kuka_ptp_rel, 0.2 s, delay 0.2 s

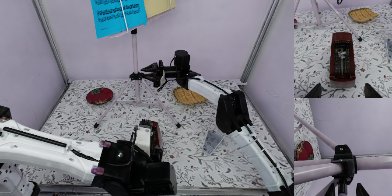R joints 28 159 149 10 -65 -87, 512 50 225, -5 100 -1, 6 1 100, 27. L joints -92 101 79 -51 -59 -71, 132 25 187, 86 -18 -48, -20 -98 1, 59. Camera -177 10 653, 76 3 -65, 3 -100 -1

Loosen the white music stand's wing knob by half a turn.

R: PTP_REL {A1 -0.04, A2 -0.57, A3 -1.24, A4 1.12, A5 7.57, A6 0.62}
R: GRIP(27.7)
L: GRIP(60.3)
